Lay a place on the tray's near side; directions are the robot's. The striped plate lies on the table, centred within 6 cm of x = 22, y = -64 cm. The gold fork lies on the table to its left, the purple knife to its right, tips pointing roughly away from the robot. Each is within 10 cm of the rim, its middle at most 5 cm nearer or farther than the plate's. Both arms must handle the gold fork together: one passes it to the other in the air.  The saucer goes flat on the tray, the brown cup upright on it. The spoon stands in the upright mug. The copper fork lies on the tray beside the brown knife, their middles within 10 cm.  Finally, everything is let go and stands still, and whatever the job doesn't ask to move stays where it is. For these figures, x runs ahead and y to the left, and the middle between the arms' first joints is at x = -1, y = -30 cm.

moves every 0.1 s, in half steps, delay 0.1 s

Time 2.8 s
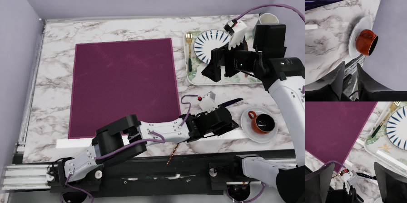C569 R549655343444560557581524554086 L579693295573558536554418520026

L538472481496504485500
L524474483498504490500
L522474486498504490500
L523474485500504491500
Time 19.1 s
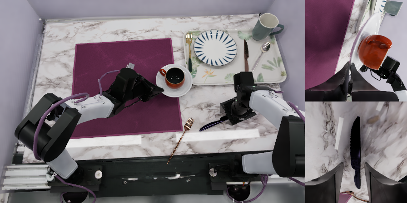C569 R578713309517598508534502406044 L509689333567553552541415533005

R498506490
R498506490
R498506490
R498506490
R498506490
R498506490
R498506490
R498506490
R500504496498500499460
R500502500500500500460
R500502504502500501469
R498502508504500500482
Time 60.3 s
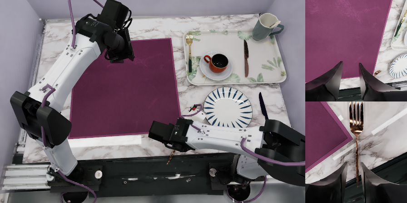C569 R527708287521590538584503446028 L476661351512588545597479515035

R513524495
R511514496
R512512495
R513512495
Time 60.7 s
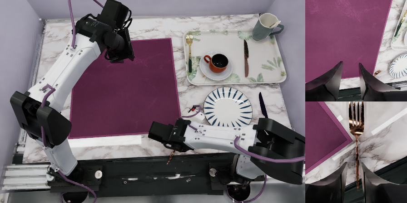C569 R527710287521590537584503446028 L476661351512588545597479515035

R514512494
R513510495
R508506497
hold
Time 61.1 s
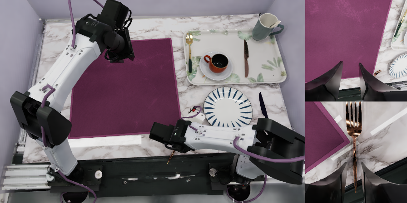C569 R529712287522590537585501447028 L476661351512588546597479515035

hold
hold
hold
hold
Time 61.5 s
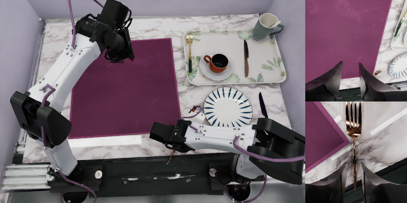C569 R529712287522590537585501447028 L476661351512588546597479515035

hold
R501500498500500500472
R501498498500500500472
R501498498500500500482
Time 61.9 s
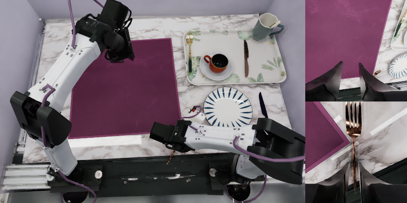C569 R529712287522590537585501447012 L476661351512588546597479515035

R501498498500500500495
R500498500500500500495
R500498500500500500495
R509480495497500496495
R518462491497500492495
R517440493497500492495
R506422496
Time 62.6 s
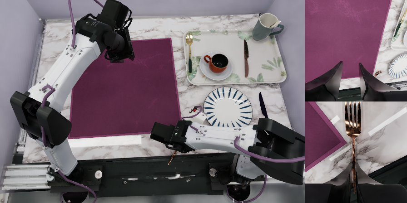C569 R531711286524590536585498447006 L476661351513588546597479515035

R488424505502502505495
R483434507503502508495
R489456504
R492472503
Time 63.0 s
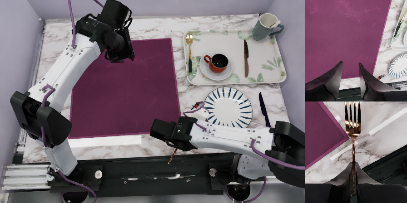C569 R530702287523590537585500447006 L476661351512588546597479515035

R495480502
R495482502
R492484503
R490482502
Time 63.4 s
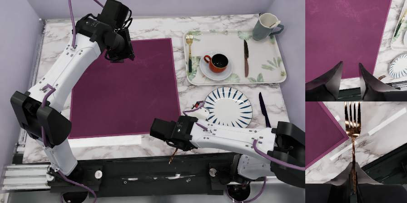C569 R530701287524590537585499447006 L476661351512588546597479515035

R489484504
R492488503
R497496501
hold
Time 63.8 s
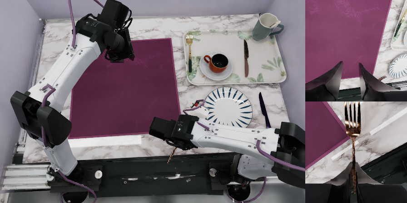C569 R529699287522590537585501447006 L476661351512588546597479515035

hold
hold
R516482503494492495495
R533464510487484489495
R547436536483476494495
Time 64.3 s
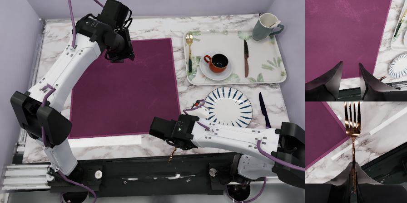C569 R529698287522590536585500447006 L476661351512588546597479515035

R555418560481470497495
R567418591481468502495
R573428607482462505495
R581448617484462506495
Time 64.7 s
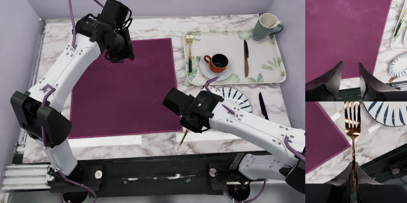C569 R538685300519593532587500450006 L476661351512588546597479515035

R581464622486460506495
R580480628490460506495
R577494633492460507495
R576502642497460510495
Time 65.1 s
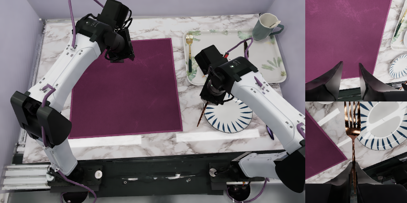C569 R553678318514595526589499455006 L476661351512588546597479515035

R576502650504462511495
R577504656511462510495
R578504659514462507495
R583508658518464504495
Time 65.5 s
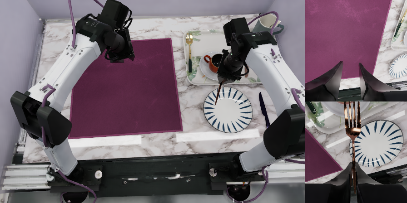C569 R568678339508597524593502463006 L476661351512588546597479515035

R584510661521464503495
R586520665525466499495
R586526669528468498495
R585548668532470493495
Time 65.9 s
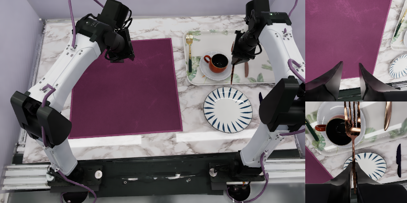C569 R583679361505595531596504472006 L476661351512588546597479515035

R582564669535472493495
R569590645531478491495
R557606628529482490495
R535608593523486494495
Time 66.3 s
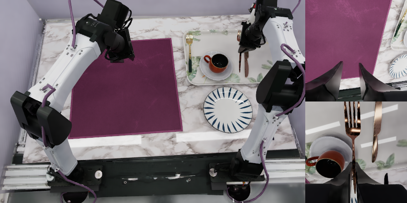C569 R596690380505592539598503480006 L476661351512588546597479515035

R518604569520488496495
R506592538513490500495
R500586518506492501495
R501562516506494501495
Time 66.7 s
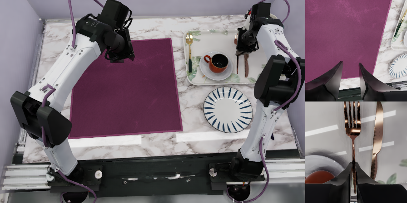C569 R599704386506591541598502483006 L476661351512588546597479515035

R501540521508494502495
R503526526511494501495
R502522523511494501495
R501522521508494502495
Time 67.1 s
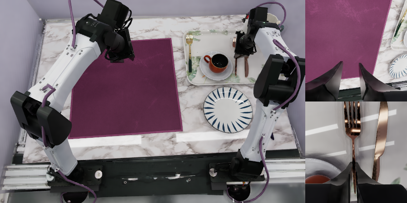C569 R599708385505591541598502483006 L476661351512588546597479515035

R502524519506494501495
R501520516506496501495
R502514514506496501495
R500506509
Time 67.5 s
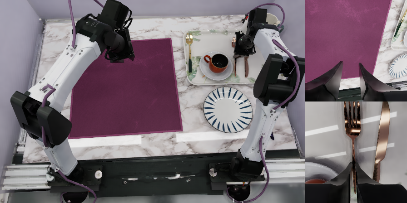C569 R599710387504590543599503484006 L476661351512588546597479515035

R500498509
R500498504
hold
hold
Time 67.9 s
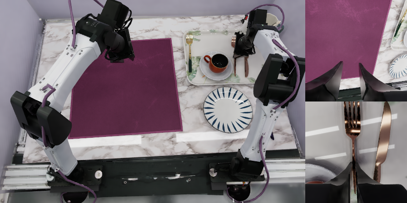C569 R599711388503590544599503486006 L476661351512588546597479515035

R501498503500502500525
R501498503500500500525
R500500500500502500522
hold
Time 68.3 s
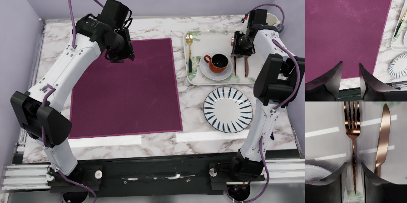C569 R599710388503589545599503486029 L476661351512588546597479515035

R497478483491502500500
R494458466484502501500
R494410475488502501500
R496366489496504498500
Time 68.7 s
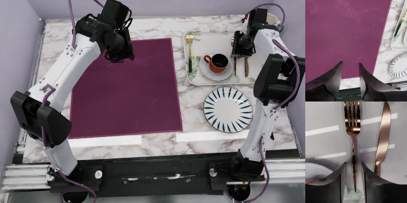C569 R599709387503590543599503486030 L476661351512588546597479515035

R469334518520504490494
R439320533539504484494
R387352527553504483494
R342372532568500484500
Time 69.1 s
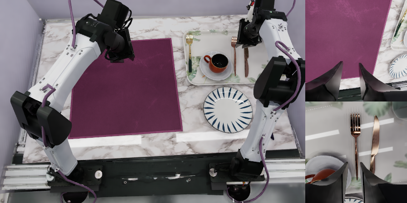C569 R596692391506586550599501485025 L476661351512588546597479515035

R319412525572500489500
R320438528576500495500
R343466526571504501500
R361482521566506506500
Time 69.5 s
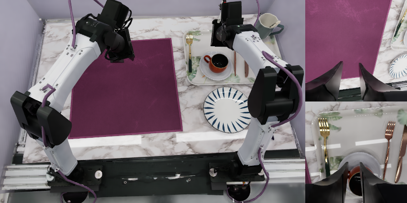C569 R567687391505572569600499494024 L476661351512588546597479515035

R393494519554506508500
R415502514547506509500
R446504511532506507500
R468522502519506503500
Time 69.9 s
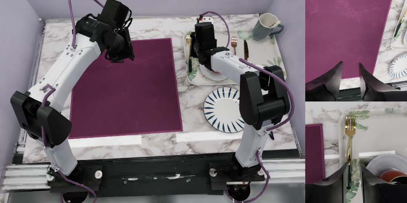C569 R548695389501559580600501498024 L476661351512588546597479515035

R484516501511506501500
R493510501506506501500
R496496503506506501500
R496488505508506502500
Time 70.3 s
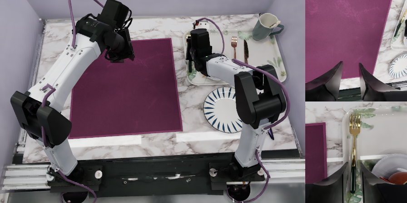C569 R546698389501557582600502498024 L476661351512588546597479515035

R496490503506506501500
R497492501504506500500
R496494498504506500500
R496496498
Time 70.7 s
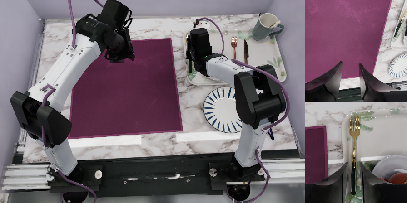C569 R546697390502555584600502496024 L476661351512588546597479515035

R498498499
R500496500
R502496501
hold
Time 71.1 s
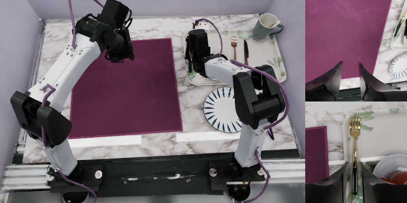C569 R545697390503554584600502495024 L476661351512588546597479515035

hold
R501508503502502501500
R499520506505504503500
R497538505505504503500
R496558503
